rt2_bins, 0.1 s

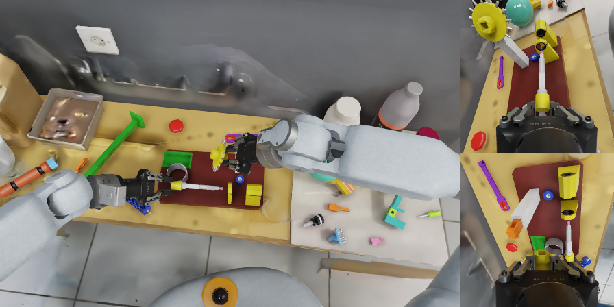R 485 -81 189, 44 42 -79, -86 45 -24, 26. L 487 56 75, 18 -72 -67, -83 25 -50, 24. Camera 84 -4 991, 45 -10 -89, -23 -97 0

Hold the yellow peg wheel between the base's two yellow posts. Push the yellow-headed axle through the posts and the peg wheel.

0 121 123 123 119 126 129 255 128 128 128 128 128 128 255
